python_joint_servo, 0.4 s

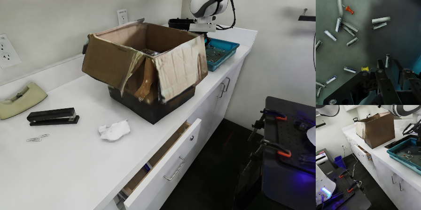R joints -12 44 -24 -81 18 121 36, 627 -366 40, -2 -1 -100, 97 24 -2, 20. Camera 398 623 439, 35 -68 -64, -89 -45 -1
arm.servo_j([-0.206, 0.773, -0.424, -1.408, 0.316, 2.117, 0.621])
arm.gripper.move(0.020)

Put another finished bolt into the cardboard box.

arm.servo_j([-0.226, 0.789, -0.407, -1.391, 0.329, 2.123, 0.624])
